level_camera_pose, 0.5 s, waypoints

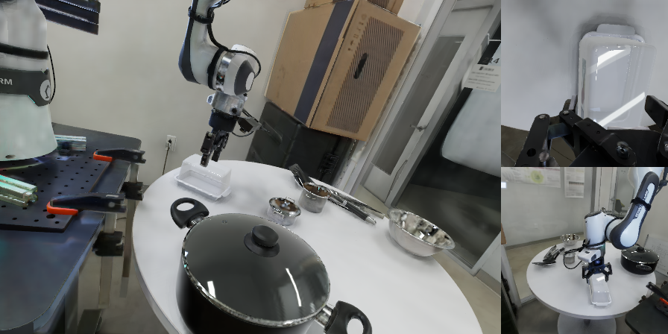R -41 317 740, -6 99 -12, -27 -13 -95, 82. Camera 397, 11 36 93, 96 -28 0
R490579435494599488473487405082

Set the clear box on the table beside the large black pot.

R489580433495599487471486405082
